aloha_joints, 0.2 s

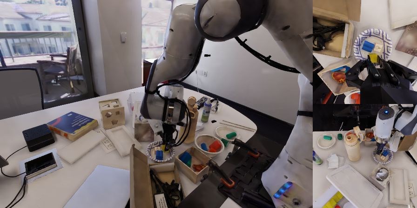R joints 38 48 -23 -126 73 161 61, 475 60 53, 3 7 -100, 93 -36 0, 29. Camera 36 535 641, 66 -59 -46, -66 -75 4
[0.671, 0.845, -0.393, -2.201, 1.275, 2.804, 1.072, 0.33]

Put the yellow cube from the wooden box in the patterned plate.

[0.648, 0.909, -0.365, -2.142, 1.305, 2.821, 1.053, 0.00]
